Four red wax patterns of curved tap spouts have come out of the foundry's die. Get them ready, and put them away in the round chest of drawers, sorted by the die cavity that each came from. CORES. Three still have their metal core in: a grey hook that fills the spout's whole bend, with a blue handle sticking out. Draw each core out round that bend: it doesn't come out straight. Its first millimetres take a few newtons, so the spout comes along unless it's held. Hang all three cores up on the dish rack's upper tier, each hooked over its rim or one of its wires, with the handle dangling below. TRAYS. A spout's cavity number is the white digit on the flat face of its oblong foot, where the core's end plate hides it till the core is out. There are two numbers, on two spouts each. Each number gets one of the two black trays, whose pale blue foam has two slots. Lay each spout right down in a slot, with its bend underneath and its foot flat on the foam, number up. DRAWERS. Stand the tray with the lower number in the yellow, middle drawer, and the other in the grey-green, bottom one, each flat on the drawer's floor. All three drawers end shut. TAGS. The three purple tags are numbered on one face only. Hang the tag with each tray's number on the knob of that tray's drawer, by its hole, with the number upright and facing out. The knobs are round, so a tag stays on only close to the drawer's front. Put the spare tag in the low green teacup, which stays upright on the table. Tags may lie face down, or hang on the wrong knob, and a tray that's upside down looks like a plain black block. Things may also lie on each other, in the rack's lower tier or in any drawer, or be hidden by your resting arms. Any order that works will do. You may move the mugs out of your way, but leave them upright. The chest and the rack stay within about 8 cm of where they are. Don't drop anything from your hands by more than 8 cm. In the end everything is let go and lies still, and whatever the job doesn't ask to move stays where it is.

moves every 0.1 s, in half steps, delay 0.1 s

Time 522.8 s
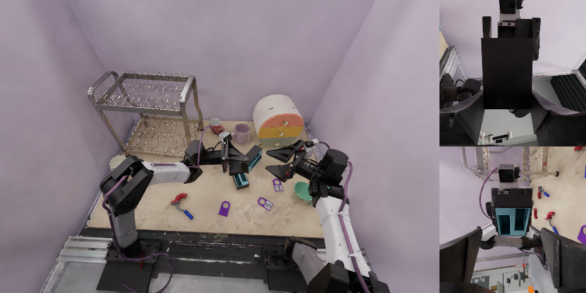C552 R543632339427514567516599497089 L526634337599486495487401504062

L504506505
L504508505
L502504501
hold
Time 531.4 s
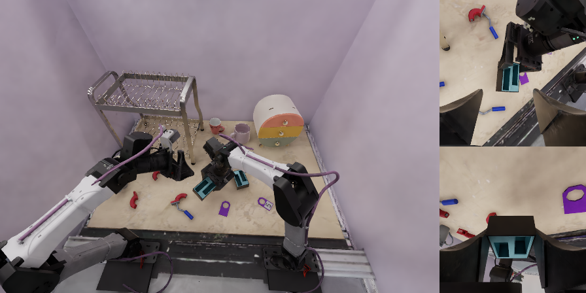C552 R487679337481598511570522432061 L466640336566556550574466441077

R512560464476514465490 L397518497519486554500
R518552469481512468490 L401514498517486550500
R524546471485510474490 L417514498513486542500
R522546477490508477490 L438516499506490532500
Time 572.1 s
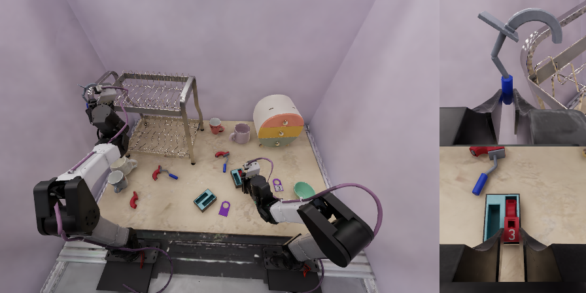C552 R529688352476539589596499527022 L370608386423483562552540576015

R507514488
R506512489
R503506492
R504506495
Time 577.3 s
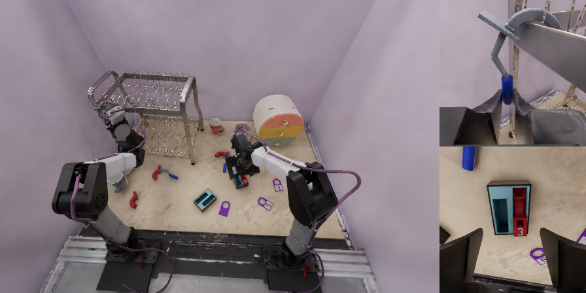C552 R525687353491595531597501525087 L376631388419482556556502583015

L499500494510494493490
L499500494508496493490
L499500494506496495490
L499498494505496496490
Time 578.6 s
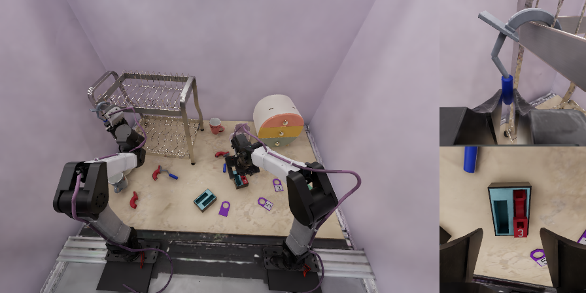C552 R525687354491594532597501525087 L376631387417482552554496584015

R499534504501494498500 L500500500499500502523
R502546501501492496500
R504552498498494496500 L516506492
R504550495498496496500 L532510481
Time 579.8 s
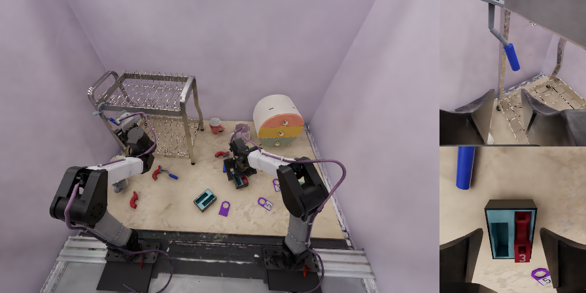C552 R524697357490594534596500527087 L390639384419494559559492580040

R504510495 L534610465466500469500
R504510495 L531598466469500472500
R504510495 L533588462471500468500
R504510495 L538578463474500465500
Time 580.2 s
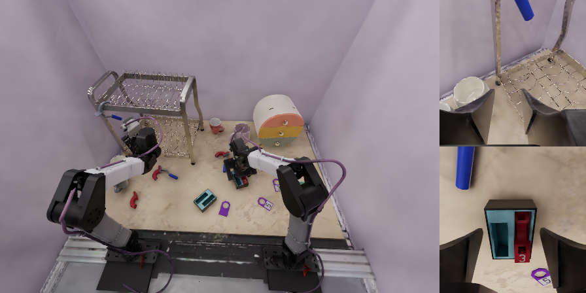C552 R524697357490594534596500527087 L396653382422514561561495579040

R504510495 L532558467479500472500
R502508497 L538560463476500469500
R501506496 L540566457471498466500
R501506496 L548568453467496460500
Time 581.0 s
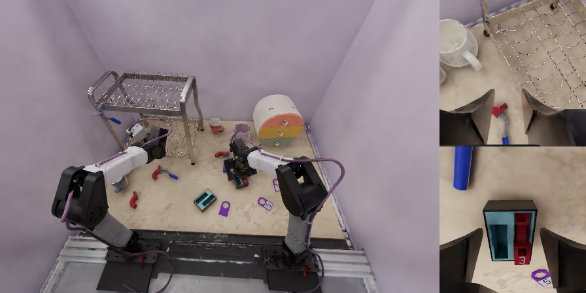C552 R524698357491594533596500527087 L412670377437555555560489580040

L555562434457492458500
L558558433456492459500
L559554434456492459500
L562554434454492461500
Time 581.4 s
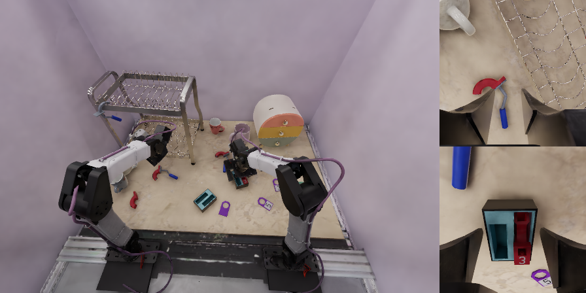C552 R524698357491594533596500527087 L420676373449573546556488582040

L562552434454492461500
L542538444465494474500
L538534446465492476500
L534528448468492479500
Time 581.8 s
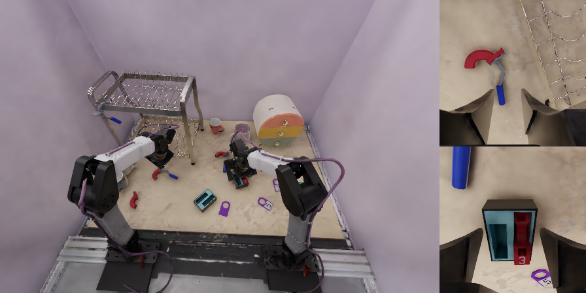C552 R524698357491594533596500527087 L429682368464587532552490585040

L535526454470492480500
L525522456475494486500
L520518457476496489500
L516514462478496493500
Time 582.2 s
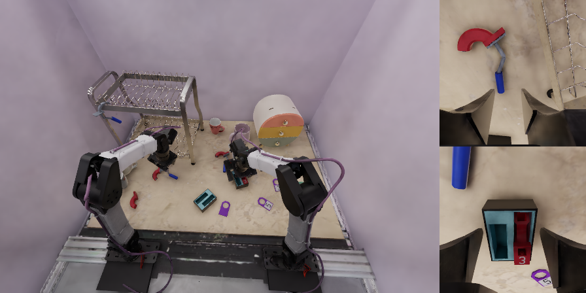C552 R524698357491594533596500527087 L434686366474594524549492587040

L514514465478496493500
L511516466479496494500
L509514462479496494500
L508512463478496496500
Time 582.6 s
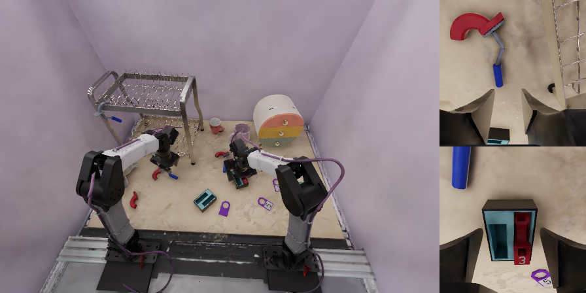C552 R524698357491594533596500527087 L438687364479596519548493587040

L508512463480496497500
L504510468481496498500
L497508468484496501500
L493504470485498504500
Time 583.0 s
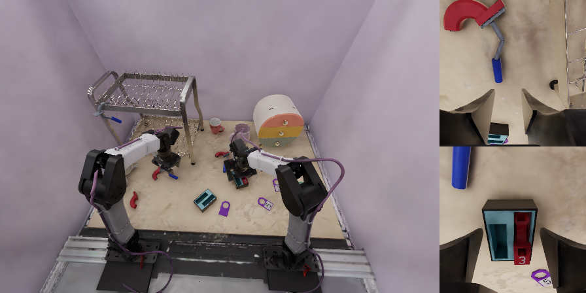C552 R524698357491594533596500527087 L440688363483597515547495588040

L490504473488498506500
L489504472488498506500
L488504473488498506500
L489504474488498506500
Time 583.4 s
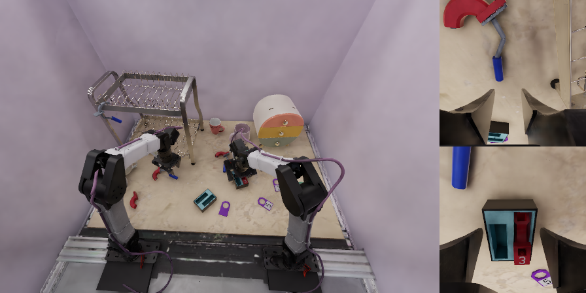C552 R524698357491594533596500527087 L440688363484598513546496589040

L492504481491498506500
L494502488495500504500
L497500498
L498498503
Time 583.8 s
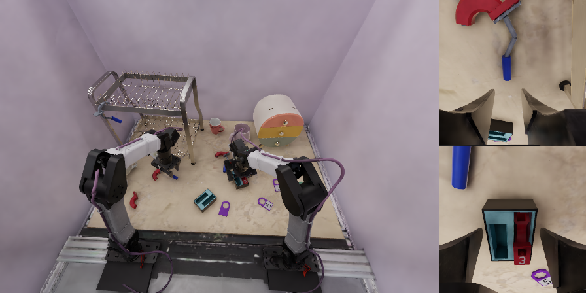C552 R524698357491594533596500527087 L440689360482598508546501589040

L498498503
L498498503
L498498503
L498498503
L498498503
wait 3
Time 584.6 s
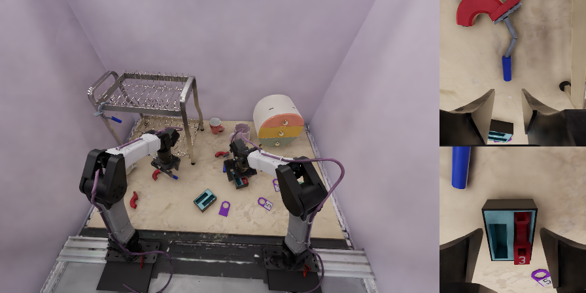C552 R524698357491594533596500527087 L439689360482598508546501589040

R500500500500500500464 L494510501503500502500
R500500500500500500464 L489524502505498504500
R500500500500500500474 L486534502506498502500
R500500500500500500491 L484542501506498502500
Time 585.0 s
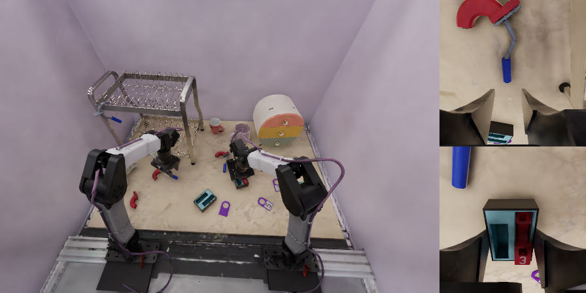C552 R524698357491594532596500527061 L439690360480598509546501589040

R500476500500502500491 L484540505506498502500
R500454500500504500491 L486536509507498500500
R501440498500512500490 L486534512
R500428503502522501490 L484538508
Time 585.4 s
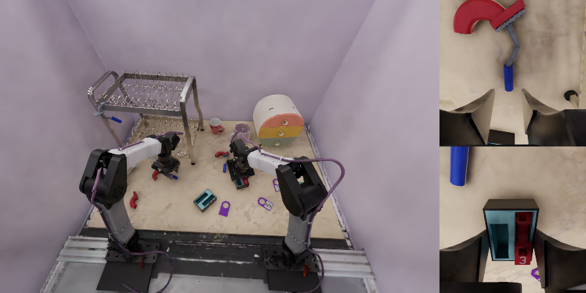C552 R524697356492595530596500527061 L438695359480597511546500589040

R500430507506536502490 L484540508
R504438508507546500490 L484544505
R504450505508554499490 L489536502
R503458502508558499490 L496528499496498499500
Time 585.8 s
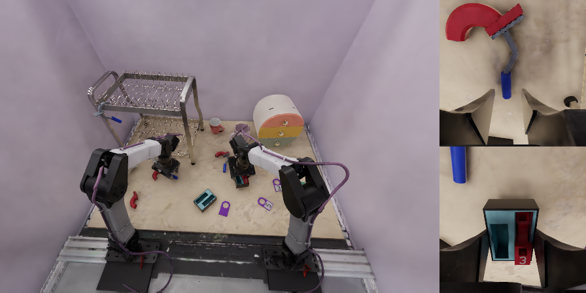C552 R525692355495596528599501513061 L437698361480597512545498589040

R500460503510560497490 L496518499
R501458506511562498490 L496516499
R502460507511562498490 L496512499
R505462506511562498490 L496510499
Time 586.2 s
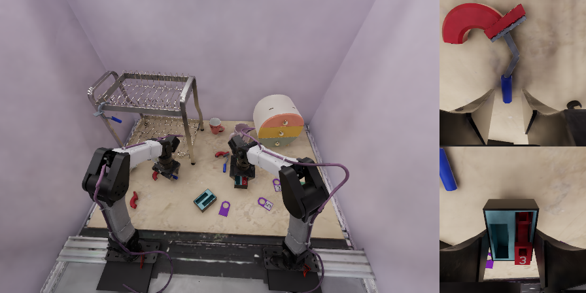C552 R525691353504596527599499487061 L437699360480597511545499589040

R506466505512562497490 L497510500
R506468505511562496490 L497510500
R506472505511562496490 L497510500
R509472504511564496490 L497508500
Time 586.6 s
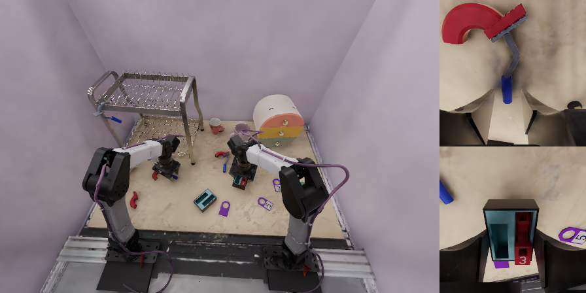C552 R526690351512596525592499460061 L437700360479597511545500589040

R510478503509564494490 L497504500
R511484498508562493490
R510488500508562493490
R511494498506562492490 L502502497
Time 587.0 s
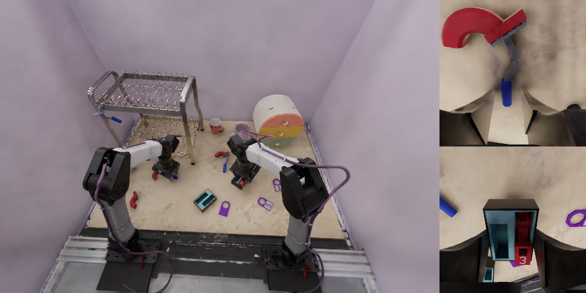C552 R527688350519596521574500433061 L436700361479597511544499590040

R512498497506562492490 L502502497
R511502496504562491490 L501502496
R511506496506558489490 L501502496
R511510496504556488490 L501502496
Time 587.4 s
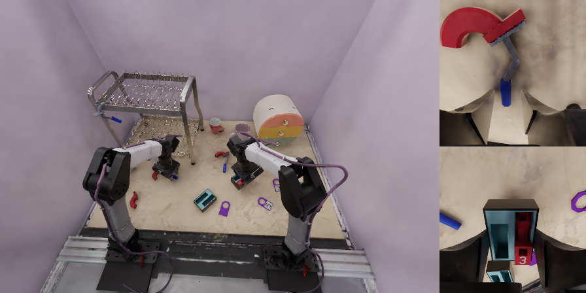C552 R527689349524596516556500417061 L436700361480597511544499590040

R511520498504544488490
R512524501504532491490
R509524504504522491490
R510518503504514491490
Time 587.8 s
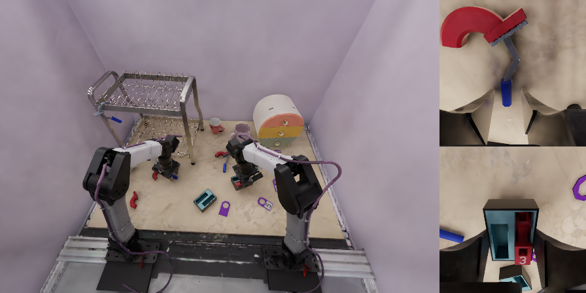C552 R527692348528596510537500407061 L436700361480597511544499590040

R510522500503508490490
R510526500503504490490
R510528500503502490490
R509528502503502490490
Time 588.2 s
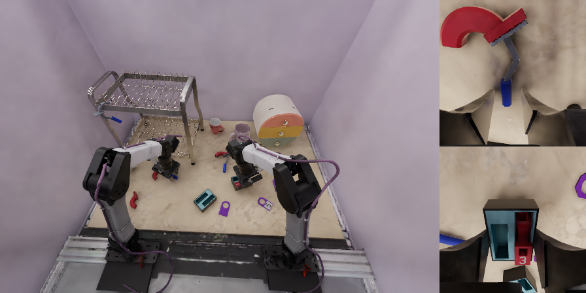C552 R527694348528595510533500406061 L436700361480597511544499590040

R509528502503500490490
R509524502503500490490
R509518502503500490490
R509512502503500490490
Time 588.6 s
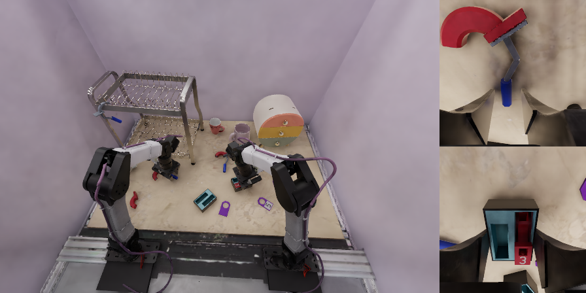C552 R527697348528595509533500406061 L436700361480597511544499590040

R509508502503500490490
R510508500503498490490
R510508500503498490490
R510508500502498491490
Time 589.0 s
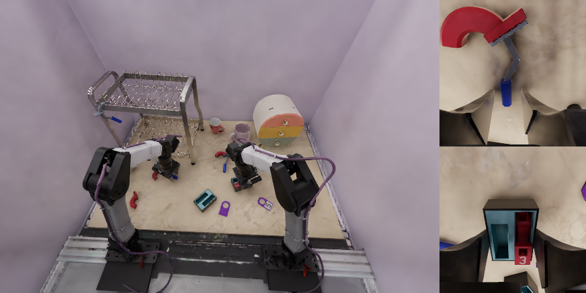C552 R528697348529595510533500406062 L436700361480597511544499590040

R507506500500500493490
R504502501
hold
hold
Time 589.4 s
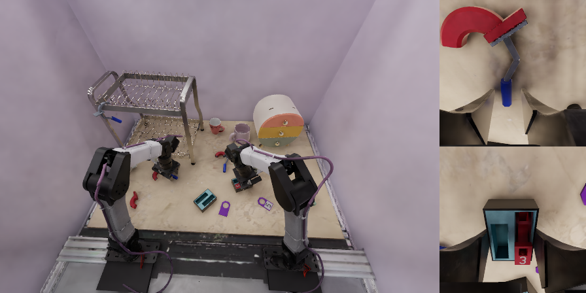C552 R528698348532594511533500406062 L436700361480597511544499590040

hold
R501500498500500500518
R501498498500500500518 L501498498
R501500498500500500515 L501500498500502500467
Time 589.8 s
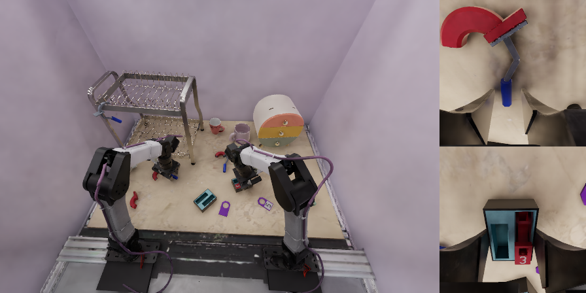C552 R529698348533594511533500406070 L436700361480597511544499590040

L501500498500500500467
L500500500501500498477
L500498500500500500494
L500498500500500500494
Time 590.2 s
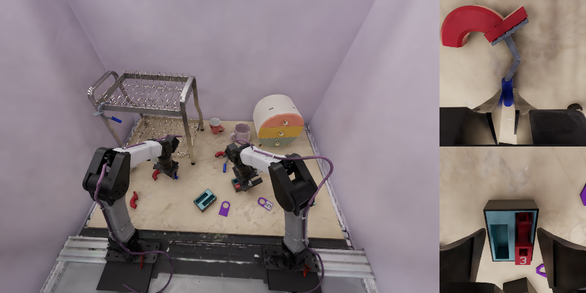C552 R529698348533594511533500406078 L437701361480597511544499590014

L500498500500500500494
R497474498
R494448498
R491424498 L500482500
R486402502 L500466500
R496388512514492508500 L500448500
R508382513522484511500 L500430503
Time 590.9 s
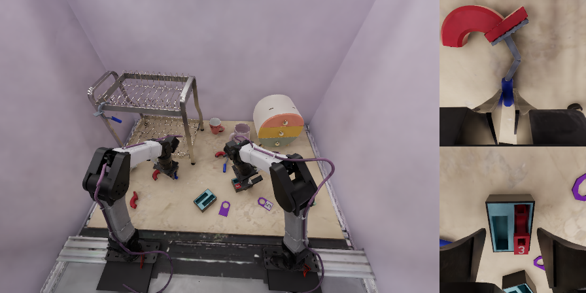C552 R528692348534594510534498406078 L437700360480598510544500590014

R512378517530476513471 L516420499510512490490
R513380522536470512471 L534418495517522480490
R503392522537466508479 L551422486522534471490
R490402523539464504500 L561434476521540468490
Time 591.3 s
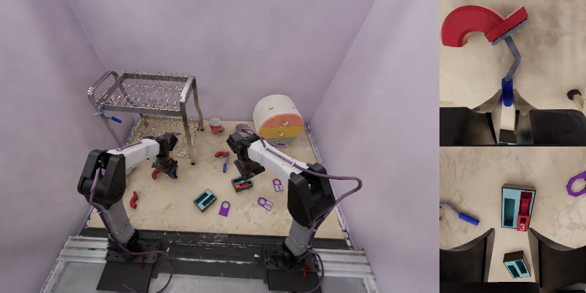C552 R528674349525593527544514411049 L439692357487599511549496587015

R472404524542462504500 L568448479524544468490
R458404519545462504500 L578454486527546468490
R443402510546460502500 L584456491530546467490
R438404503548462503500 L587454498532546464490
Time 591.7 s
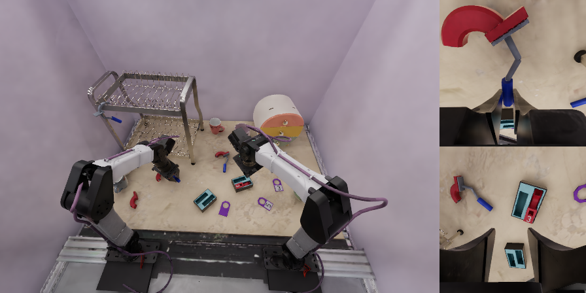C552 R525664350519588543556527422049 L445689350502599516561486578015

R455426506536474502500 L568458509529534472490
R456432495536474502500 L571458508530534473490
R454434488539474502500 L578458509532534471490
R460444487533478502500 L567460508529530474490
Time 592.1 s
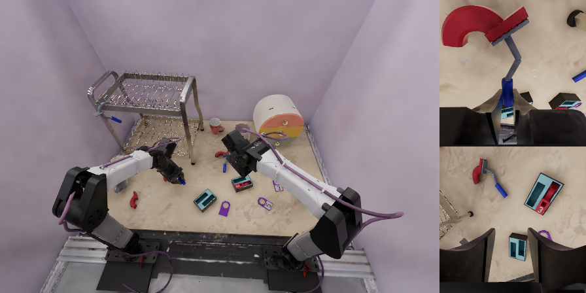C552 R517656347510580559568537437049 L454688347518596522571472565015

R459440474538476503500 L575456504532532471490
R463442470542476504500 L581452506534534468490
R470460450546470499500 L592448497538538466490
R473466442548466499500 L602444491539542462490
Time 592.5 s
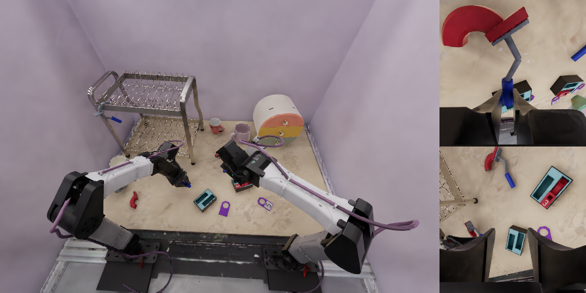C552 R512653340503573568576542451049 L461687344529593524575462554015

R488474456550470497500 L602438491541542458490
R493482470552472497500 L599434492542542457490
R489480492554476495500 L597430491544542458490
R484476505555478494500 L597424488545542456490
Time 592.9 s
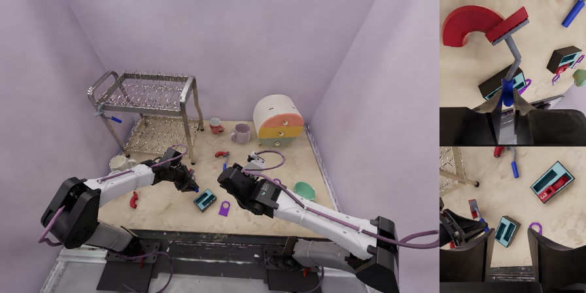C552 R512657327492559580587544476049 L473685337548584526576445534015

R471456528556480495500 L596420485546542455490
R463442542558482496500 L596416482546542455490
R467438540547488500500 L593412480548542453490
R473438532535494506500 L591408479548542453490
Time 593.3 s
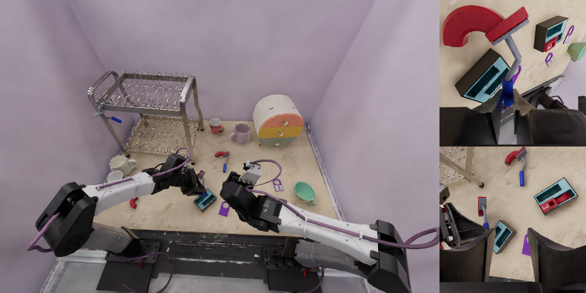C552 R510658329488545589591540492049 L482682332562574525573433516015

R480444520523496510500 L587406478548540453490
R486456515516498509500 L579408482545536456490
R490466510511498508500 L571410486543532460490
R491468508511500508500 L555420494535524466490
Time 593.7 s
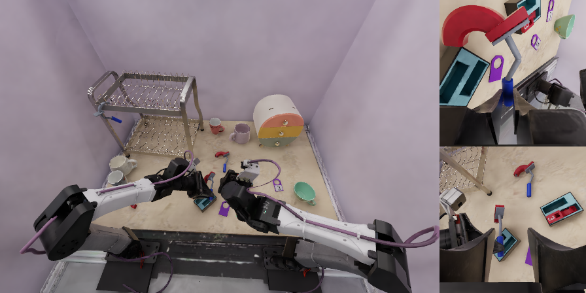C552 R508654331486537592591540498049 L491677326575562522564423497014

R492472507508500509500 L548422496533520470490
R494478505507500508500 L544426495530518470490
R496488502504500505500 L540428493529518472490
R497494500 L539430492529518472490
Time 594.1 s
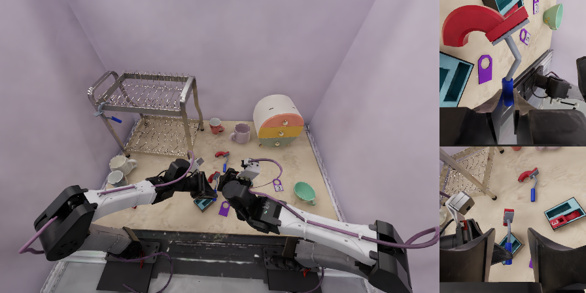C552 R507651332485533593590543500049 L494675324581555520558420488014

L538430493528516473490
L538430493528516473490
L538430493528516473490
L534432495526514475490
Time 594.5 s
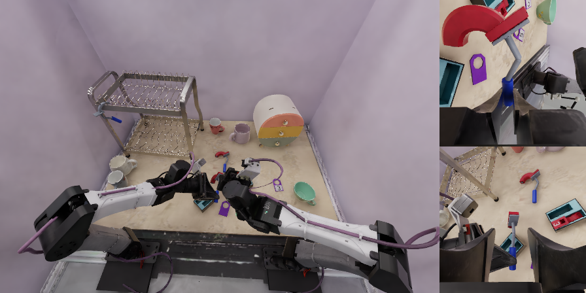C552 R507651333484532593590544500049 L497673322584551518554418483014

L528436499522512477490
L526440502521510478490
L525440504520508480490
L524442505520508480490
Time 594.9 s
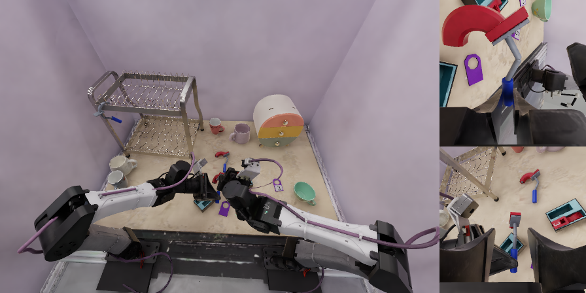C552 R507651332484532593590544500049 L498672321585549517552417480014

L522444504520508480490
L522446504519506482490
L516456505515504486490
L514472505512502491490
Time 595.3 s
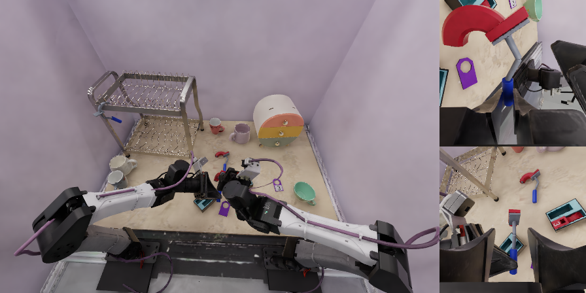C552 R507651332484532593590544500049 L499668321588543517547415474015

L507486508505500496490
L504492508
L502496507
L501498506
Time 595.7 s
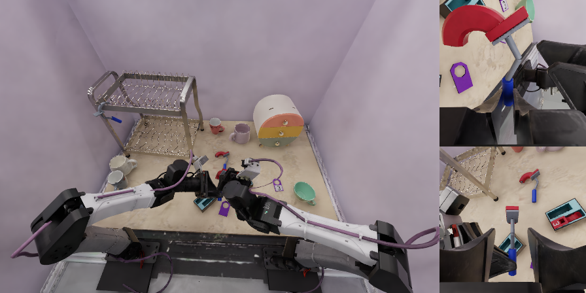C552 R507651332484532593590544500049 L500665321590540518544415471014

L502500504
L499504502
L499506502
L499508502
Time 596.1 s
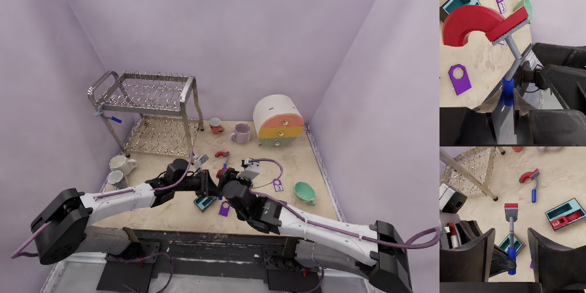C552 R507651332484532593590544500049 L501664322590539518543415470014

L497508500
L497508500
L497508500
L497508500
L497508500
L500506500
L500506500
L500504500
hold
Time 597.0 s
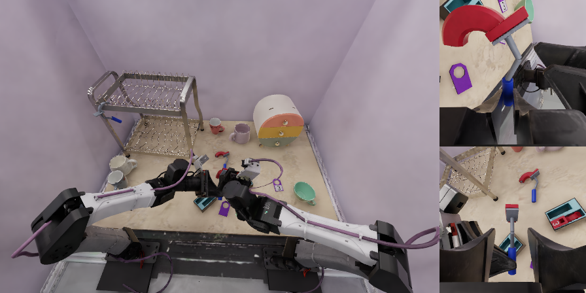C552 R507651332484532593590544500049 L501665321590540518544415471014

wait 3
R495498514
R492498527497500500500
R489498534
R486492539
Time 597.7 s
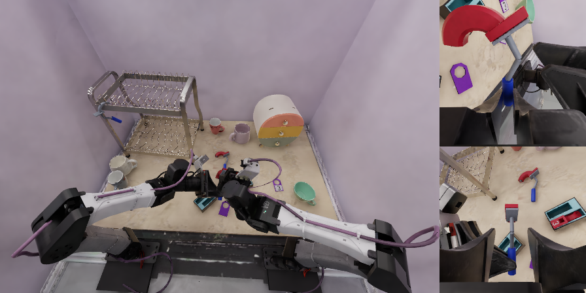C552 R507652333485534593590543499049 L501665322590541518544415471014

R485490534
R484490531504496505500
R486490532504496505500
R486490532504496505500
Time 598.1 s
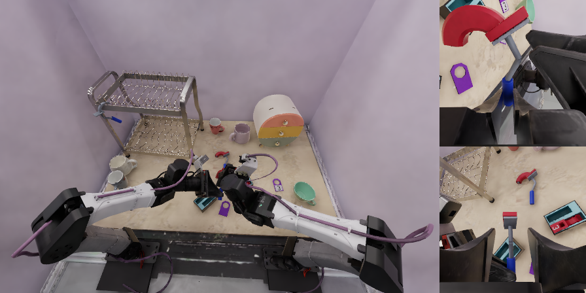C552 R507654337487535593591542497049 L501665322590541518544415471014

R486490532504496505500
R484490531504496505500
R485486526505496506500
R489488522505496504500
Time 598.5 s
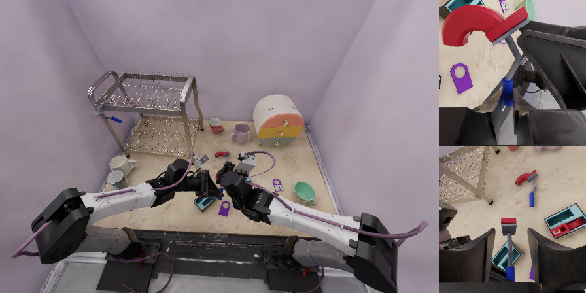C552 R506655341487536592591541497049 L501665322590541518544415471014

R494490515505498504500
R498496513504500501500
R499498512
R499498512
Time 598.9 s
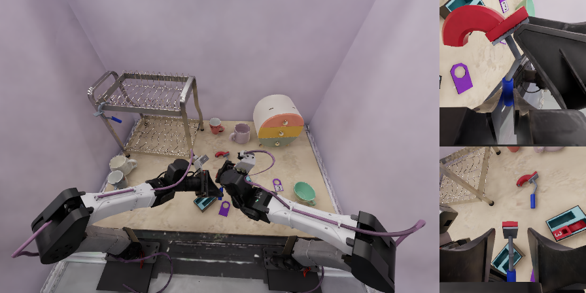C552 R506655342487536592591542497049 L501665322590541518544415471014

R500496510
R500496510
R500496510
R500496510
R501496508
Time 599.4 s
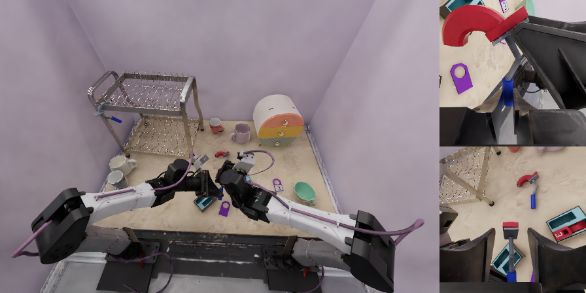C552 R506655342487535593591542497049 L501665322590541518544415471014

R501498506
hold
hold
R501504498
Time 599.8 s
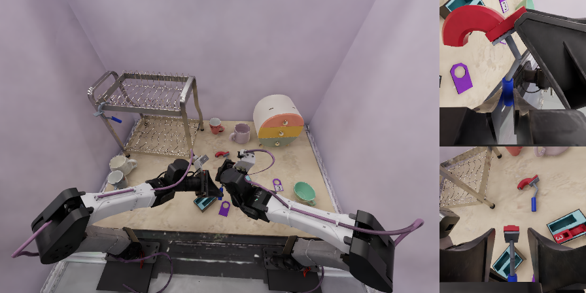C552 R506654343487534593591542497049 L501665322590541518544415471014

R501506498
R501506498
R500506497
R500506497
R500506497
R501504498
R501504498
R501504498
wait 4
R501502498500500500463
